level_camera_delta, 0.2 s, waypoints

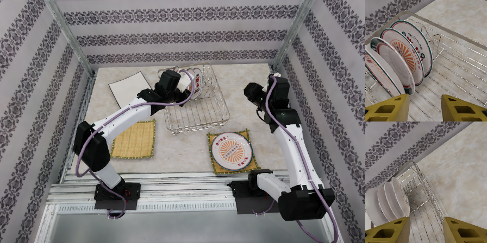R 269 646 530, -12 49 86, 81 56 -20, 28. L -2 694 571, 47 59 66, 76 12 -64, 28. Camera 939, -2 86 51, 100 2 0

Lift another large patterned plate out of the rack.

R500500500500500500499 L470514532474461491501
